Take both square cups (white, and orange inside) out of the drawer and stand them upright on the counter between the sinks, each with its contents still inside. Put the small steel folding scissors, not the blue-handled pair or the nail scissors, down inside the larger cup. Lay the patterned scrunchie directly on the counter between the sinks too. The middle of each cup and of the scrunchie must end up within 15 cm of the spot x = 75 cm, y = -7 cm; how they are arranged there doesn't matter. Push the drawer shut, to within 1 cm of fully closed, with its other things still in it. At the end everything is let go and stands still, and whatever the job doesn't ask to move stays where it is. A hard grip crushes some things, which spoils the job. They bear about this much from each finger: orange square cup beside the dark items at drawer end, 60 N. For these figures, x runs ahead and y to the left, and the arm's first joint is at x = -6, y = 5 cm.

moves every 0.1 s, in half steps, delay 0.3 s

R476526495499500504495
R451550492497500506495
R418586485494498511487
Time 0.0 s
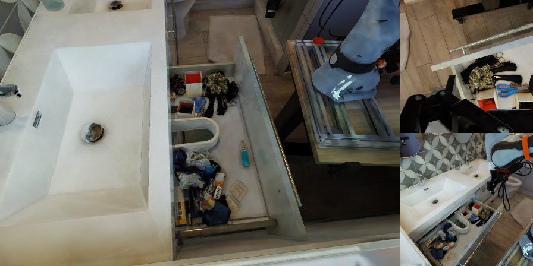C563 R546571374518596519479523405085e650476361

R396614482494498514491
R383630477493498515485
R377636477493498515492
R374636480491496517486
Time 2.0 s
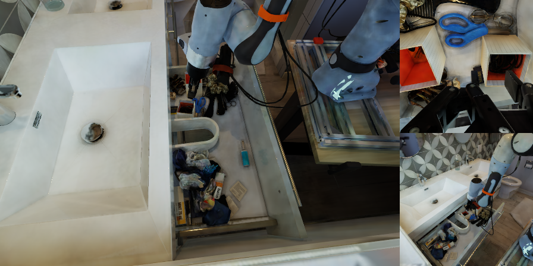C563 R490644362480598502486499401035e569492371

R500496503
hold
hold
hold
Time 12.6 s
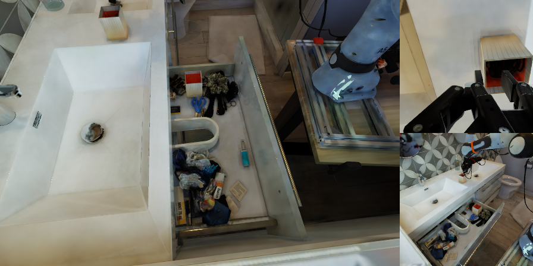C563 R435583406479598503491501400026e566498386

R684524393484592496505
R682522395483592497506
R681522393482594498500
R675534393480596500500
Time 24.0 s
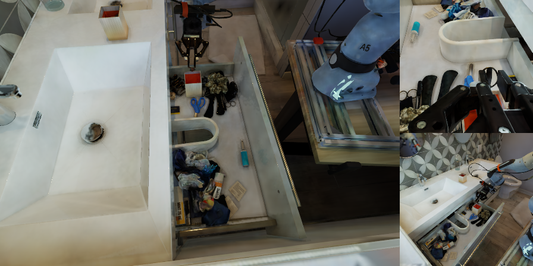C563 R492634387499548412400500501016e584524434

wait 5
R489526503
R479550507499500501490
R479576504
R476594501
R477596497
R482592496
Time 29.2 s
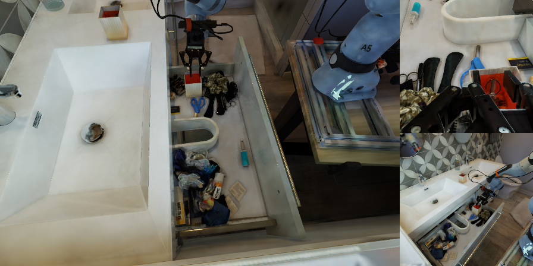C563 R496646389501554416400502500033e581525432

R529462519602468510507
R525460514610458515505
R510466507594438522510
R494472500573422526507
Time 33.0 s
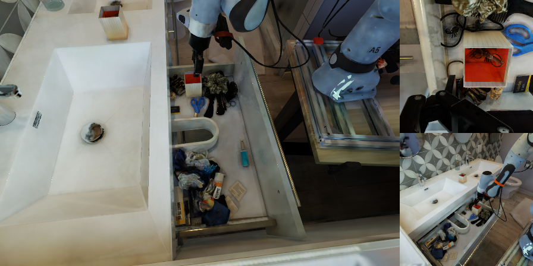C563 R494642391486599500509501400085e576494400

R480586491
R489584491
R503568492496502499500
R511552492496502496500
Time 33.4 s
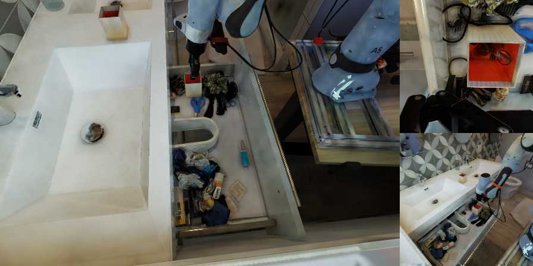C563 R490650392485599501509502400085e571499400

R510532493
R504516496
R500508497
R497504497
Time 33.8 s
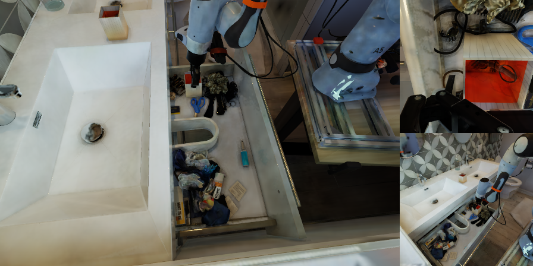C563 R492659391487599500509501400085e566504400

R497504497
R500504497
R500504497
R500504497
hold
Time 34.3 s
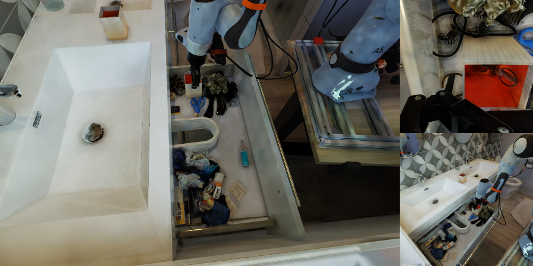C563 R492659390487599499509501400085e565505400

hold
hold
R500498500499500501460
R500496500500500500460
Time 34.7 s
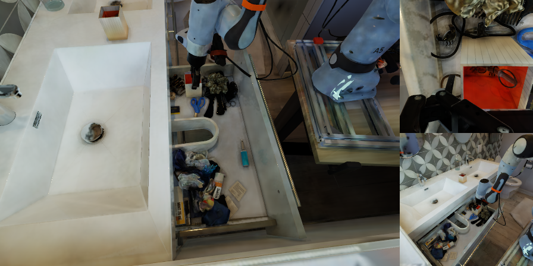C563 R492660390487599499509500400085e565506401

R501496501500500500460
R501498501500500500460
R501498501500500500460
R501498501500500500460
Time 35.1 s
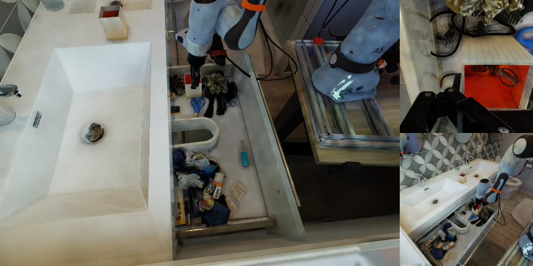C563 R491660390486599499509500400072e565506401

R511484500
R518472499
R534448498497500497490
R548424495
R557402498
R564388502501498493490
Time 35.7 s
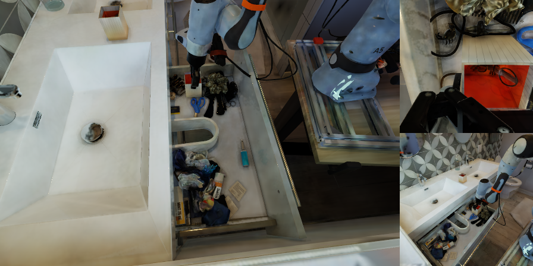C563 R492659390486599498508500400072e567504401

R565372504503496492490
R564360502506494492490
R556340512510494493490
R552328522513494493490
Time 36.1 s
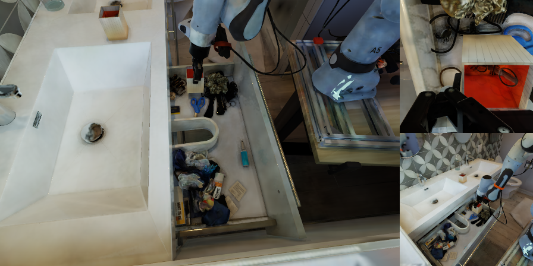C563 R495646389485599495507496400072e576496402

R545320534520496492490
R540322544527496490490
R519320537519496490490
R498316524506496489490
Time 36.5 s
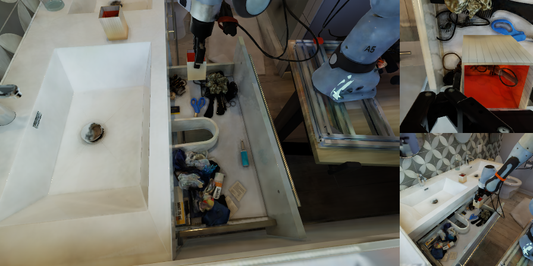C563 R495623389485599495507497400072e591483393

R449342499486494494490
R405368480470492501490
R367418481472490500490
R342458490475490497490
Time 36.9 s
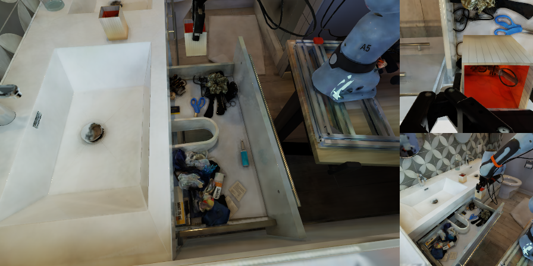C563 R493597394488599500507501400072e601475379

R333486521489494494490
R331504547499500493490
R335516555503502494490
R337516550504500496490
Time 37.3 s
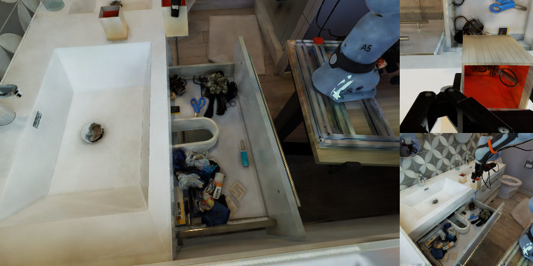C563 R474583394485599495511497401072e595479385

R385540528503500500490
R433562512
R479562498
R497546494
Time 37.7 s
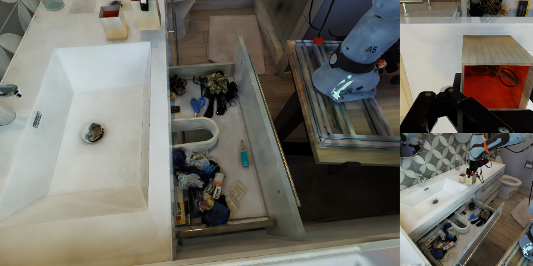C563 R452586403485599499510501400072e580490398

R500520492
R500504492
R503500492
R503500492
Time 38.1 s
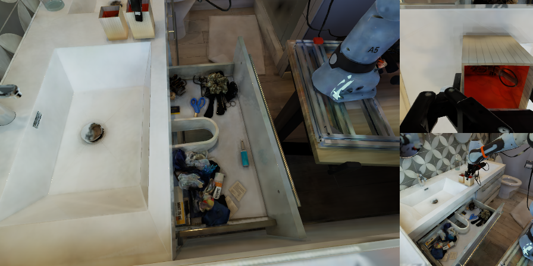C563 R450595404486599499509500400072e574496401

R503500492
R503500492
R503500492
R503500494
R504500496
R506500497
R506500497
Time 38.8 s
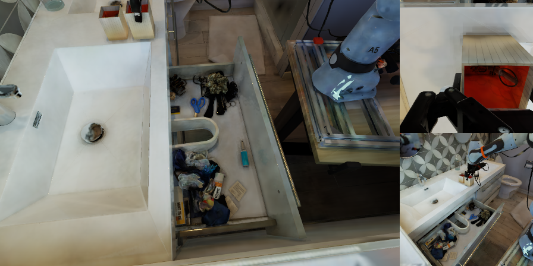C563 R449595404485599499510500400072e574496401

R506500497
R506500497
R504500499
R504500499
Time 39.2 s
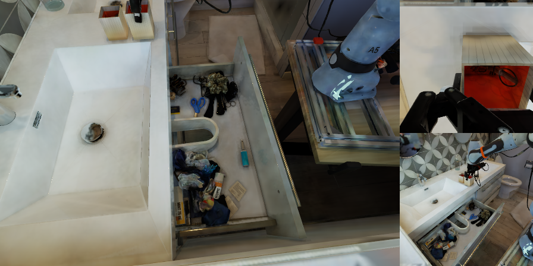C563 R449595403485599499510501401072e574496401

hold
hold
hold
hold
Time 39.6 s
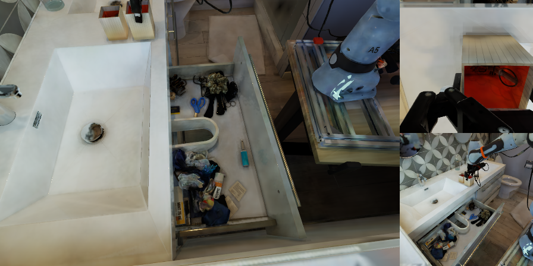C563 R450595403485599499510501400072e574496400

hold
R500500500499498499514
R500498500499498499514
R500498500499498499514
R501498501499498499507
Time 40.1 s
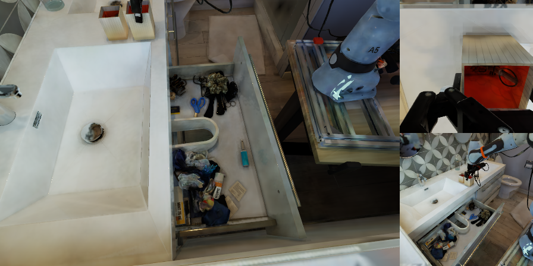C563 R450595403485599499510500400072e574496400

hold
hold
R513470502
R525440503501500499500
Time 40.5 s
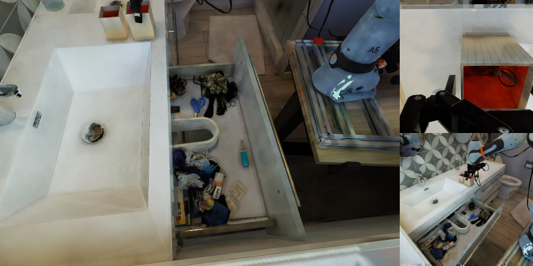C563 R450595403486599499510500400085e575495400

R541422508504510501500
R554416509510518504500
R589440502508544503500
R619466496507570501500
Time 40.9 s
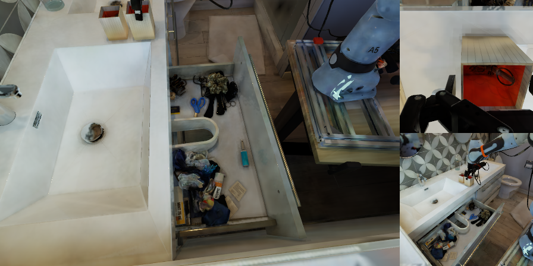C563 R451590403486599498509500400085e577493398

R642492488503592500500
R654508486503604500500
R660516489501610499500
R661516491501614501500
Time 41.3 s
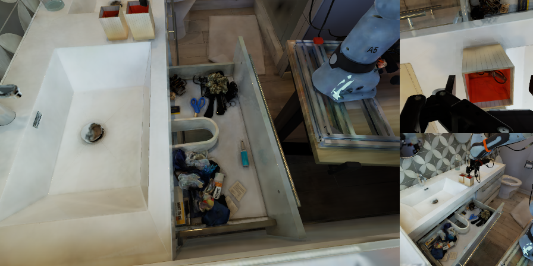C563 R463582402487599503483501401085e587484391

R659518491500616503500
R656522491499618504500
R646546489496622504500
R634570489494622506500
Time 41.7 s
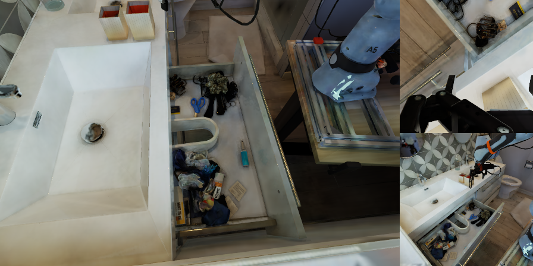C563 R488586399494600505428500430085e601475376

R603612488491614503500
R577646487489606500500
R543668484487590498500
R516680476483578500500
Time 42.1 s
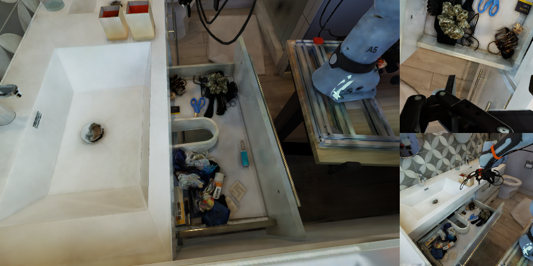C563 R506594396497600503403498476085e607473368

R499688479489570500500
R489694483494566500500
R489686486499554501500
R490678481500542503500
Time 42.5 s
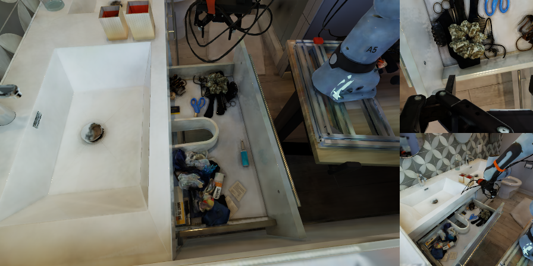C563 R515617395499600500402499519085e601476376

R503650475499524501500
R514626475497514500500
R506582477497506500500
R495548483
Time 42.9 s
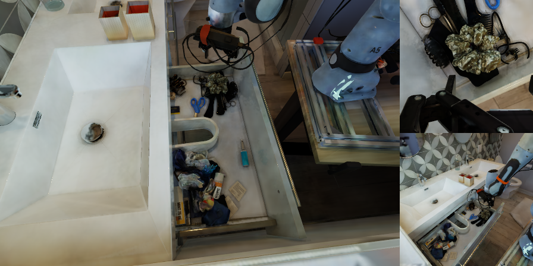C563 R519644395501600501409500542085e585485390

R482522487
R478510488
R479508487
R482510487
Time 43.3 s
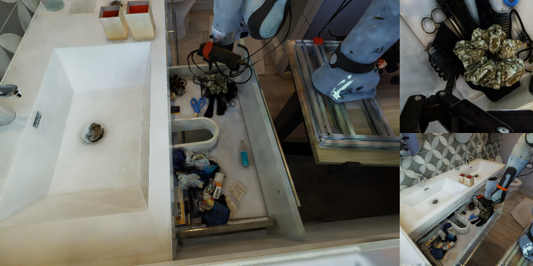C563 R522652394502600500410502544085e578490393

R486510486
R492510491
R496508496
R497504500
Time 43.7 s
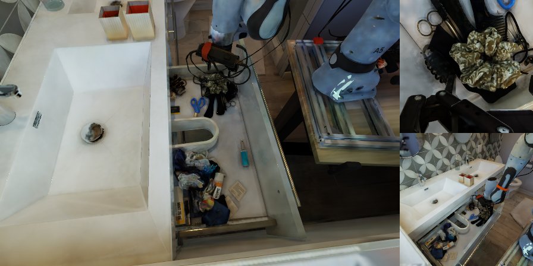C563 R520652393501600500410501544085e577490393

hold
hold
hold
hold
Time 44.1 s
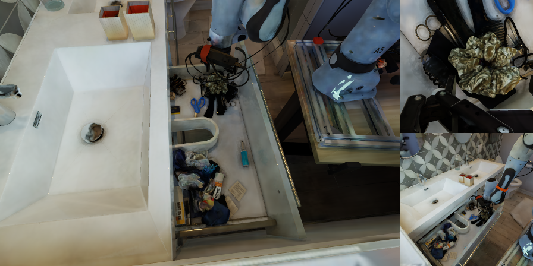C563 R519653393500600500410500544085e576491393

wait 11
R497508503
R489520506
R489530506
R489538506
R490546501
R492552500
R492554500
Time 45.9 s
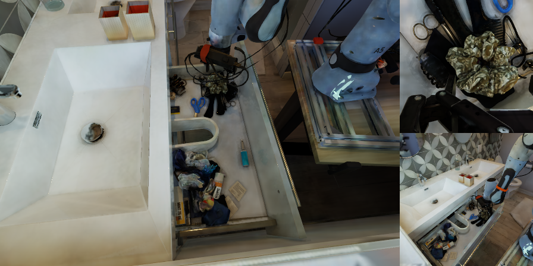C563 R519654393500600500410500544085e574493393

R492554500
R492552500
R492552500
R494550500
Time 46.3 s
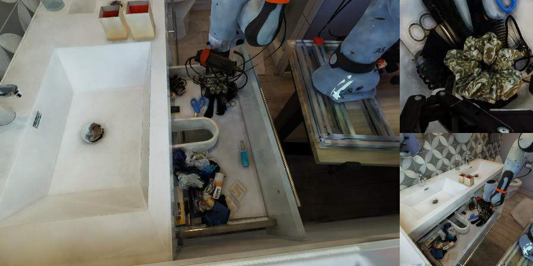C563 R519659393500600500410500544085e571495393

R496548499
R497538500
R496530499
R496522501
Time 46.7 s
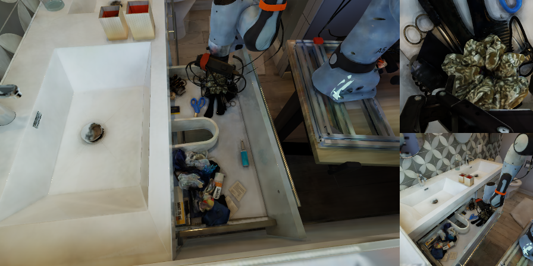C563 R519663393500600500410500544085e568499393

R494518503
R494516503
R494516503
R496516501
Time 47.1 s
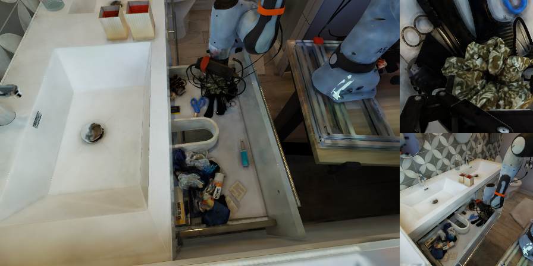C563 R519665393500600500410500544085e566501393

R497512500
R499508499
hold
hold
hold
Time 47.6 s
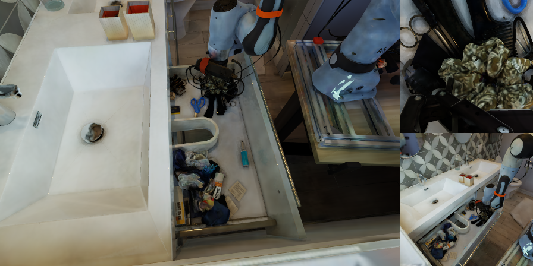C563 R518667393500600500410500544085e564502393

R501496501
R501496501
R501496501
R501496501
R501496501
R501496501
R501496501
R500496500
R500496500
R500496500
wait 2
R504498499
R504500499
R504498499500500500460
R504498499500500500460
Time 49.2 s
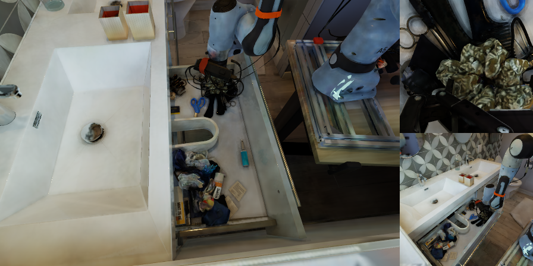C563 R518667393500600500410500544085e564503393

R504498499500500500460
R503498500500500500460
R503498500500500500460
R500498500500500500460
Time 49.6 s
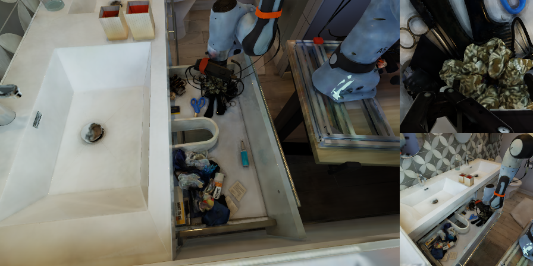C563 R518667393500600500410500544072e564502393

R500498500500500500460
R500500500500500500460
R509474494499500499490
R516448490497500497490
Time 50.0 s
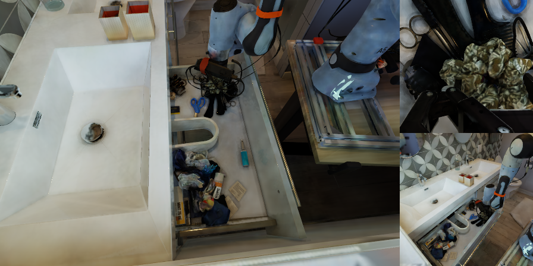C563 R518667393500600500410500544070e565502393

R514408497494494497490
R511376511493488496490
R492354547496476496490
R478346575499468496490
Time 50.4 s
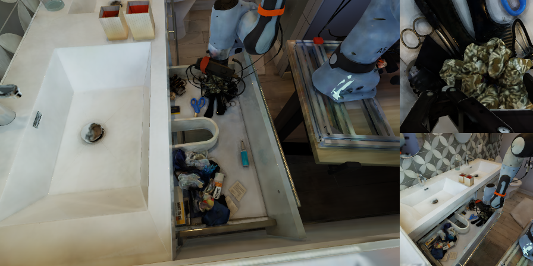C563 R519663391500600499410501544069e569498394

R468346590500464497490
R462352593500462497490
R455354589497462497490
R448356584497462497490
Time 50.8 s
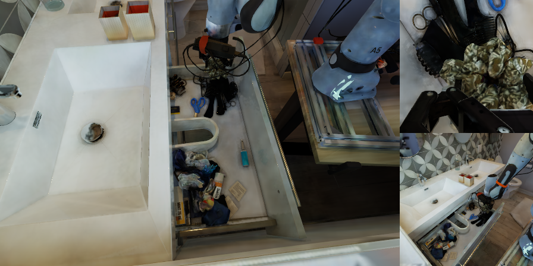C563 R515642400501600498405501532069e584487395

R440358581494462497490
R433358580492462497490
R418370580487464498490
R404380579486464497490
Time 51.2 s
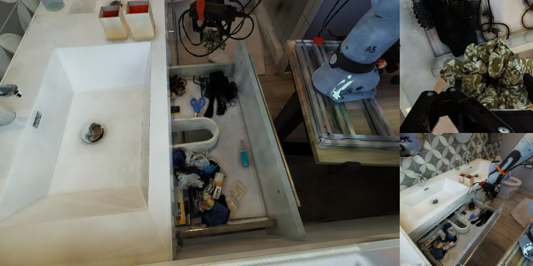C563 R509621415502600500401502515069e594480391

R386402572484472498490
R372420564484478498490
R348448548487484498490
R328470536490488498490
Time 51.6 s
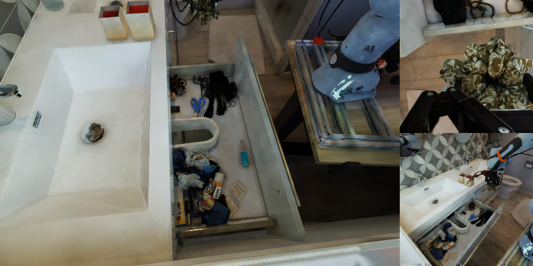C563 R498599429504600501400504497069e594480392

R312498519493492499490
R302518509493498499490
R295524499494502500490
R291524495494502503490
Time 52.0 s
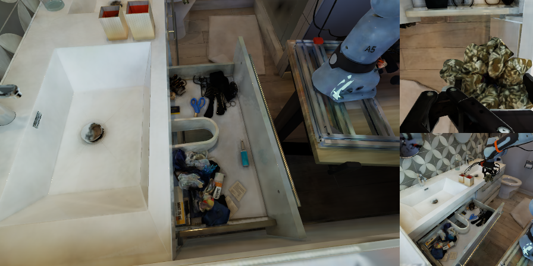C563 R480591434503600501400503491069e586487398

R309544488497502503490
R331566481499502504490
R397592483
R455606485
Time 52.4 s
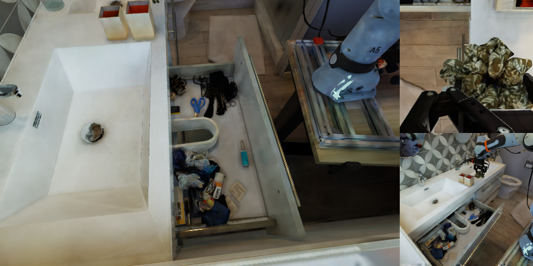C563 R450592431500600502401500489068e568505402

R489590497
R499564507496502499490
R500538508
R497524506
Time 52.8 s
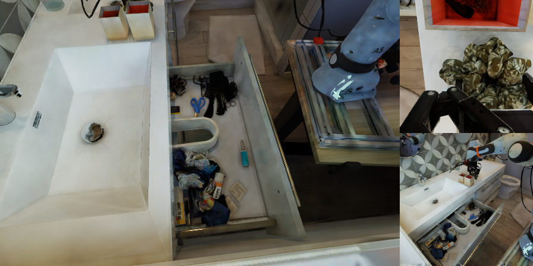C563 R442604427500600501401500489068e558516401

R496518504
R496518504
R496518504
R496518504
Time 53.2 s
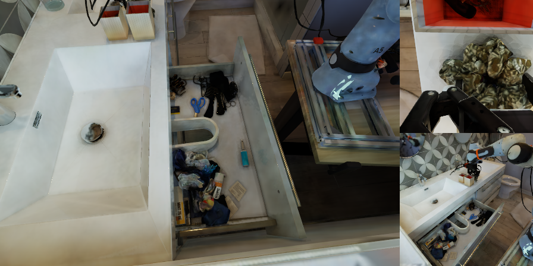C563 R442605427501600501401501489068e558518402

R496516504
R496514504
R494508503
R496506501
R496506501
R497506500
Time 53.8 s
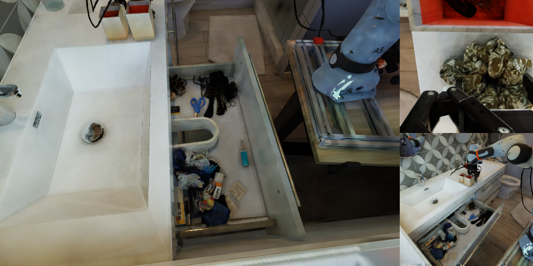C563 R442607428501600501401501490068e557518402

R499504499
R500504497
R501504496
R501504496
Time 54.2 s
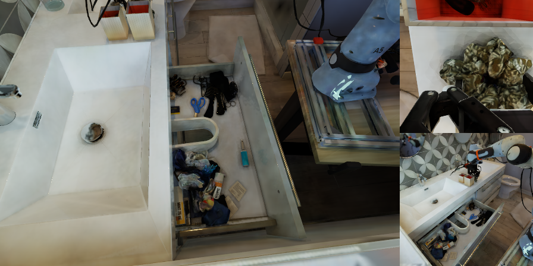C563 R441607428500600501401500490068e557519402

R501504496497500500517
R501502496499500499517
R501502496499500499516
R501500496500500500511
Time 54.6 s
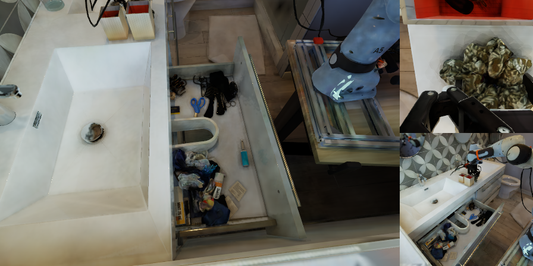C563 R441607428500600501401500490069e557519402

R500490497
R500486497
R509458492500498500500
R519432487499496499500
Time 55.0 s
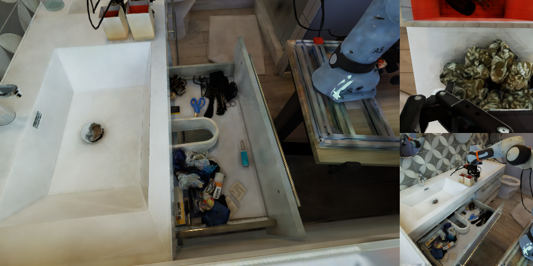C563 R442609428501600500401501490085e557520402

R538416479500494500495
R561412474503494500495
R611420484504484501486
R651432498507476504490
